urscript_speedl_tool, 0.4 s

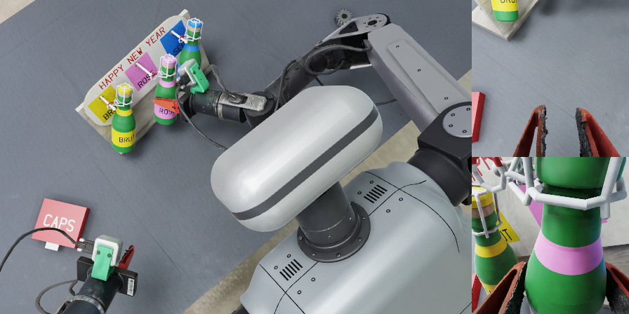R -153 930 370, -90 30 31, 43 51 75, 52. L -217 873 30, 19 71 68, 96 0 -26, 22. Camera 1064, 0 97 24, 100 0 0

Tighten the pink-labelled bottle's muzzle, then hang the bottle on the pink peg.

speedl(in_tool([0.003, 0.005, 0.015, 0.00, 0.00, 0.00]), a=5) # right
rq_move(223) # right
speedl(in_tool([0.000, 0.000, 0.000, 0.00, 0.00, 0.00]), a=5) # left
rq_move(189) # left
